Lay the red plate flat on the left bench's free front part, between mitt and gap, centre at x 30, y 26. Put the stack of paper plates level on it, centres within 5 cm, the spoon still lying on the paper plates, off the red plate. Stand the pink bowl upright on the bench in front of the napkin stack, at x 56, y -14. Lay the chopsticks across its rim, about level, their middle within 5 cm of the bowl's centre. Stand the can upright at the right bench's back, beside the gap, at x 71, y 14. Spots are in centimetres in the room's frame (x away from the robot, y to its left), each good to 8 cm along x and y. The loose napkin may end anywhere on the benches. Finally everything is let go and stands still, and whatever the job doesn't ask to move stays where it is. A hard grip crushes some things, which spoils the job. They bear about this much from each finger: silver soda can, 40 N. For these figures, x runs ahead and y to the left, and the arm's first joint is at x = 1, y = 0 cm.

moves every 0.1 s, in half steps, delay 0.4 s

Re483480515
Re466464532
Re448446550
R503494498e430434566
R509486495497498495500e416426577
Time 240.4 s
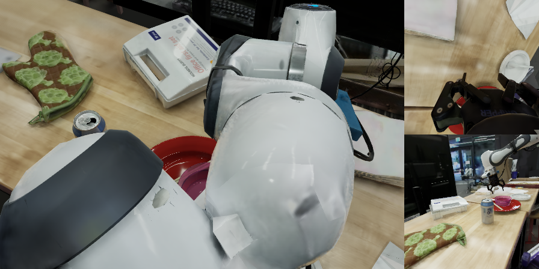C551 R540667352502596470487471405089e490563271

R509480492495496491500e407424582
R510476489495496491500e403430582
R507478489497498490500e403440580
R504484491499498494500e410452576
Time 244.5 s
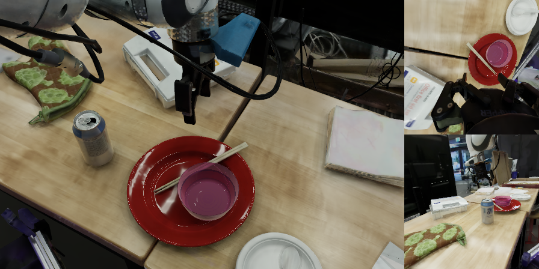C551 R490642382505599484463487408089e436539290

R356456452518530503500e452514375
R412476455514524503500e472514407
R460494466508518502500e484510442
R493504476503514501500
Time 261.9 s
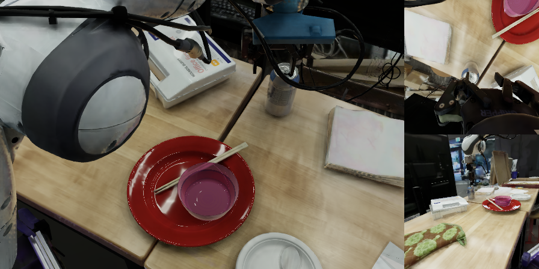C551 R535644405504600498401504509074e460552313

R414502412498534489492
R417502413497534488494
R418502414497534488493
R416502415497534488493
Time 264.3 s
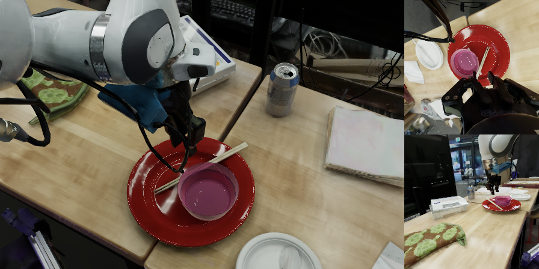C551 R490652364515597483433523570040e430537277

R496490493
R496494493
R498498497
hold
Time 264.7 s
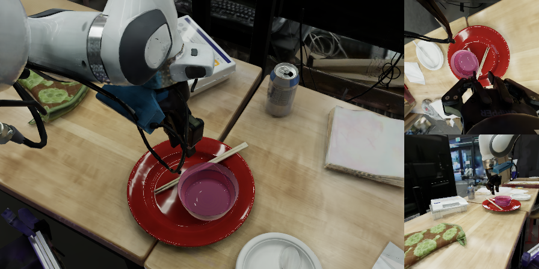C551 R490651363516597483433523571040e430537277

hold
hold
hold
R502510499
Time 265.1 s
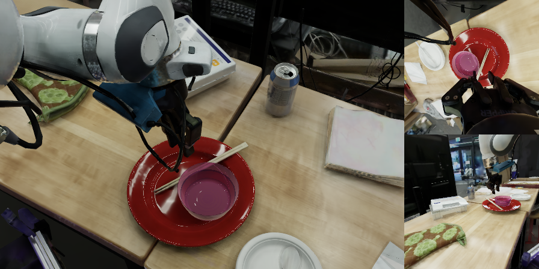C551 R489650363516597482433524570040e429537276

R503518498
R507540496
R511560495
R517580497
R521592496
R524586497
R522576498
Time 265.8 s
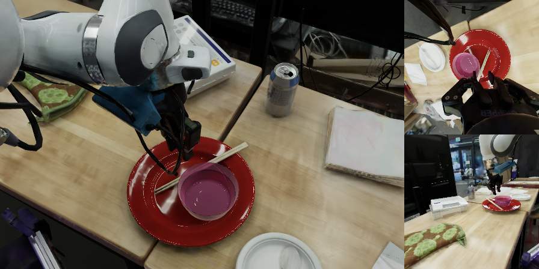C551 R489653361516597481433525570040e430537277

R521554504
R518538506
R517522508506500499460
R515514510506500499460
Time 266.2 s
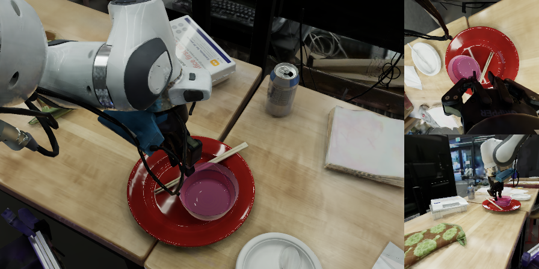C551 R490665359516597480433526570040e432537281

R514510508506500499463
R514510508504500500472
R513510506504502500482
R513510506504502500492
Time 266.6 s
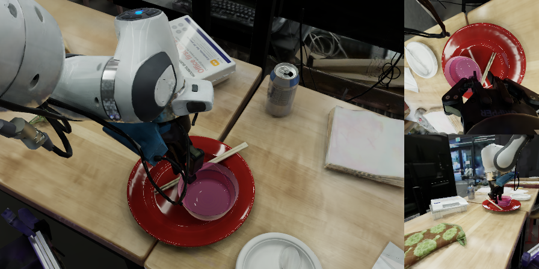C551 R491668359517597480433526569028e434538283

R512508504
R509508504
R504508502
R503508501
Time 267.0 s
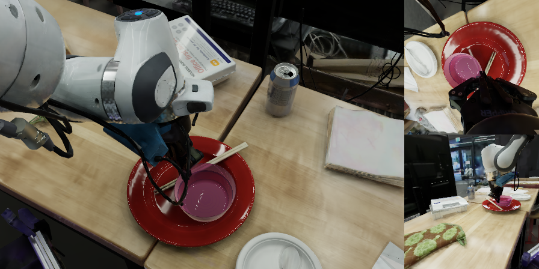C551 R491668359517597481433525570004e434538283

R501508502
R501508502
R501508502
R501500502
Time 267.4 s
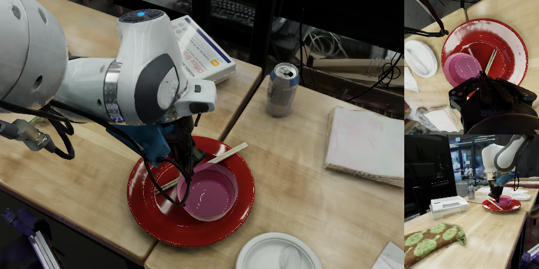C551 R492668359517597482434525571003e434538283

R501492502
R501472502
R501452502
R501432502
R499416498
R494420494
R490428495
R484448493499496505497
R482464494497496507497
R481474495497496507497
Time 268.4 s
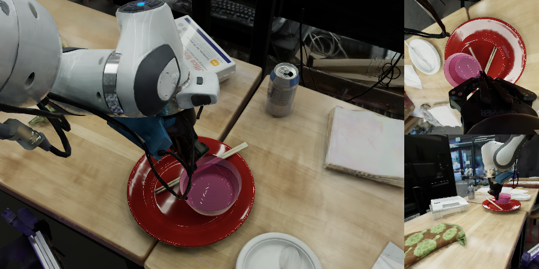C551 R494662360519597483435525571003e433537281

R481478495498496508497
R481478495498496508497
R482478497498496508497
R485478498499498505497
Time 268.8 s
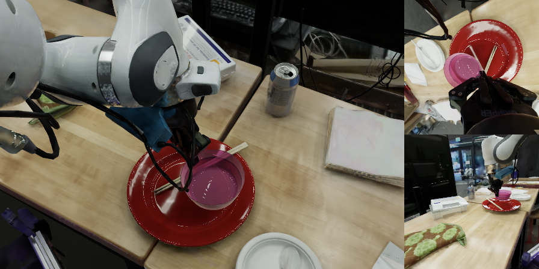C551 R495658360519597483435526572003e431537278

R490482499
R493490500
hold
hold
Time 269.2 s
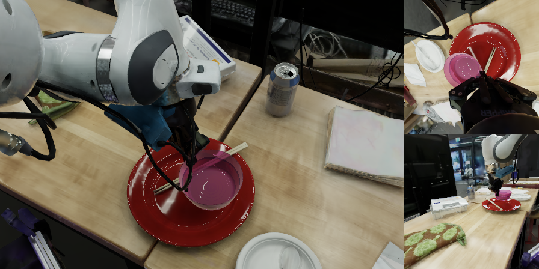C551 R493656360517597483434524571004e430537277

R502506499
R502506499
R502506499
R502506499
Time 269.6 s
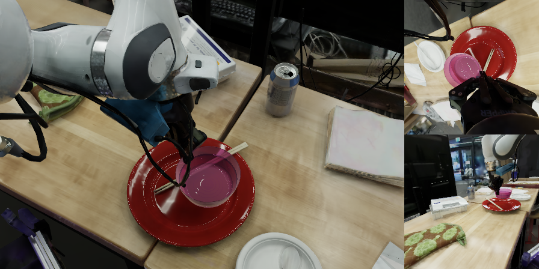C551 R492655360517597483433524570004e429537276

R502506499
R500506500
R500504500
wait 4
R513500499
R525500499
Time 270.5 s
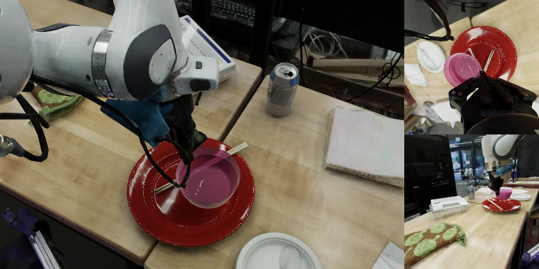C551 R492655359516597482433524570003e430537276

R554500493
R581500491
R581500495
R595500494
R600500495498496497497
R609500495500496496497
R590500497500496496497
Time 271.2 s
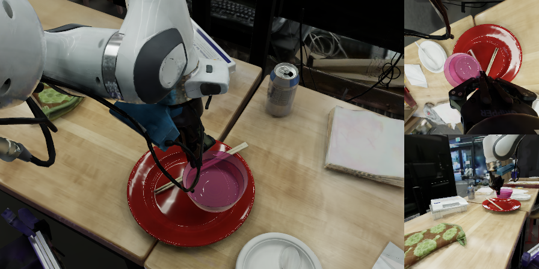C551 R498655357515597483434523572003e432537277

R592500498500496496497
R596500496498496497497
R607498496500496496497
R591498496500496496497
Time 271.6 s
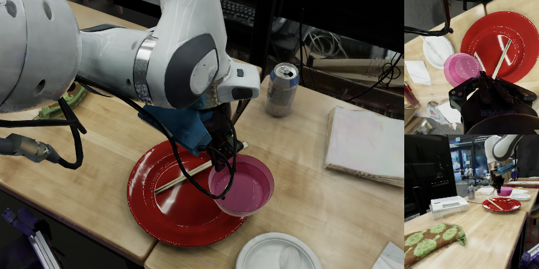C551 R510655355514597483434522572003e435538281

R596500496500496496497
R597500495497494495497
R609500495497494495497
R590500497500496496497
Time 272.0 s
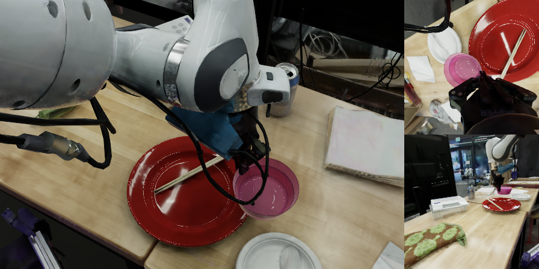C551 R522655353514598483434522572003e440538284

R594508497
R596516496
R600520495
R596534496
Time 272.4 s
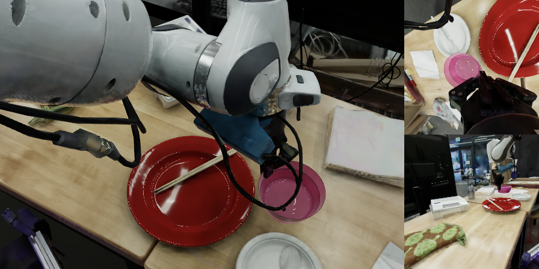C551 R533655351515597482434523572003e445539288

R583540499
R568544503
R553536506
R540532508
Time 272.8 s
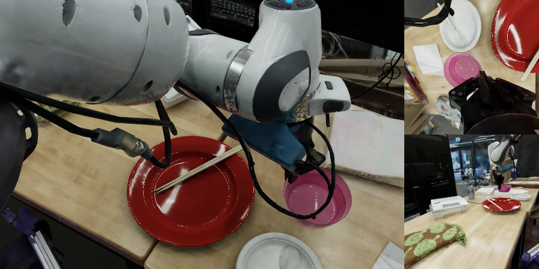C551 R544658349515597482434523571003e451541292

R531526509
R526524508
R521520508
R521520508
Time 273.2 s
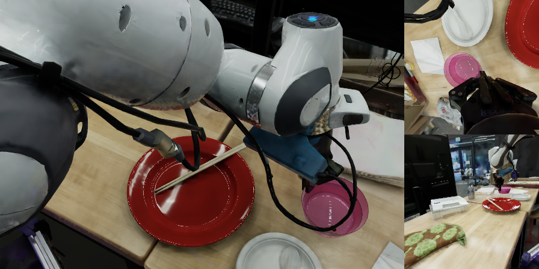C551 R551664348515597481434524571003e456544297

R520514506
R519514507
R519514507
R516512507
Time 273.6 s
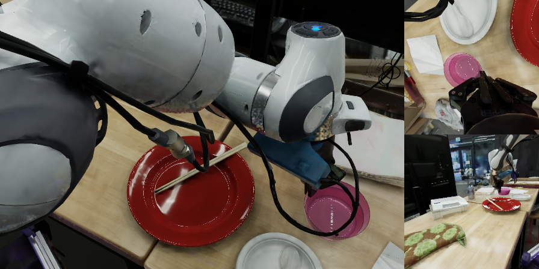C551 R552668348515597481434524571003e458545298

R516508507
R514506508
R514506508
R514506508
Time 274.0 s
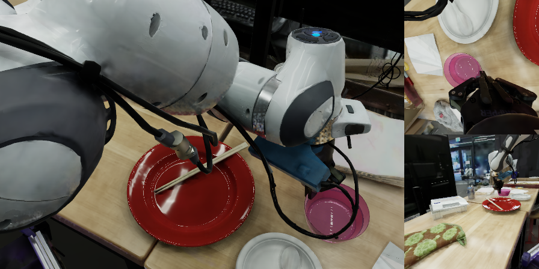C551 R553669348515597481434524571003e459546299

R514506508
R512506504
R509504504
R504504502
R499504503
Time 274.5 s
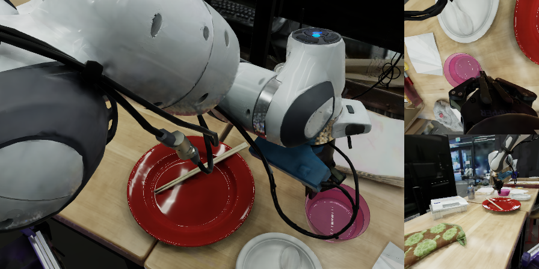C551 R554669348516597482434524571004e460546299

R499504503
R499504503
R499504503500500500526
R499504503500500500526
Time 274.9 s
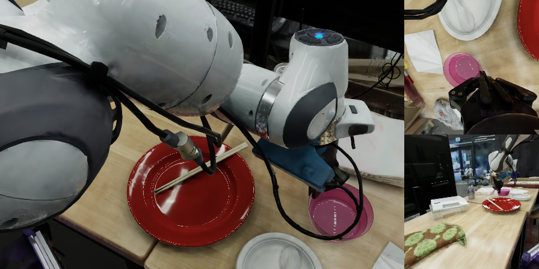C551 R555670348517597483433524571004e460546300

R497504502498500501524
R498498501498500501515
R500490500499500498506
R499486498
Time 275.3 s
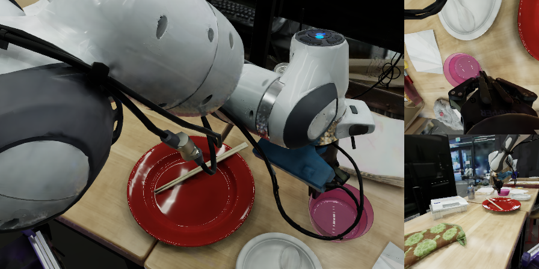C551 R555670349516597483433524571014e461546300

R498488497
R497490495
R494492494
R494492494
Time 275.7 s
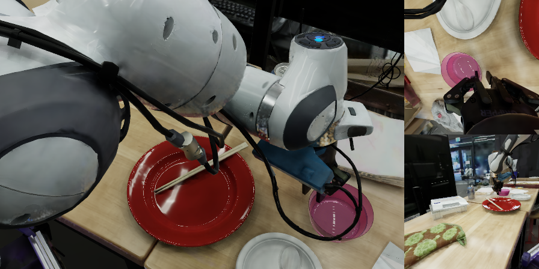C551 R555671349516597483433524570029e461547301

R494494494
R493496492
R491488494
R491476496
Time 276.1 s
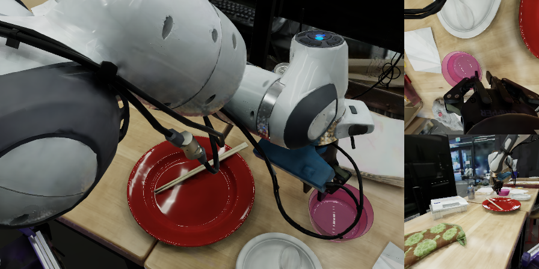C551 R555671350517597483433524570029e461547300

R483452503
R474430511501502502500
R452426522505504501500
R433430529508508502500
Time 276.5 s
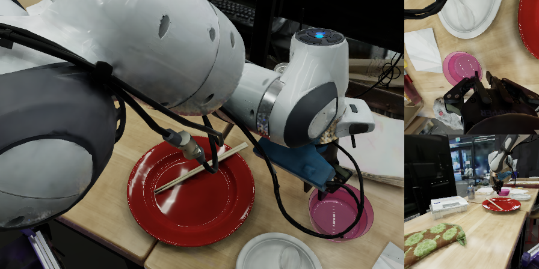C551 R555668349517597483433524570029e459546299

R435452528508510502500
R419478528512512504500
R410496529515514505500
R399508531515516505500
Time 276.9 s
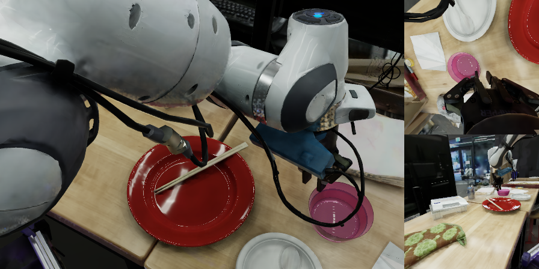C551 R550658351517597484434524571029e454543295

R423508523512512504500
R423508528515512502500
R421508532517514501500
R410508536520516502500
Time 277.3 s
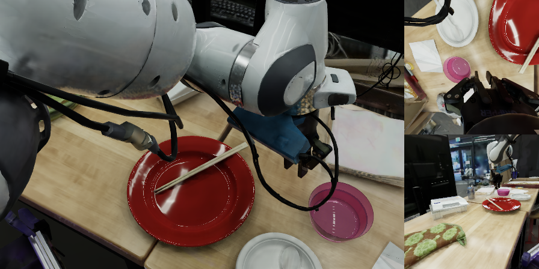C551 R540656354515598486437520575029e449541292

R425508531517514501500
R424506532517514501500
R420506534520514502500
R415508537520516502500
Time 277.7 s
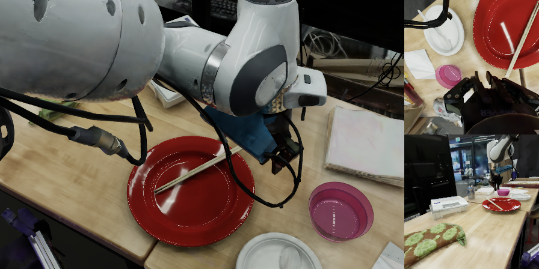C551 R529657358513599490440516579029e444539288

R428506532517512501500
R435504528517512501500
R446504526514512501500
R450504526514512501500
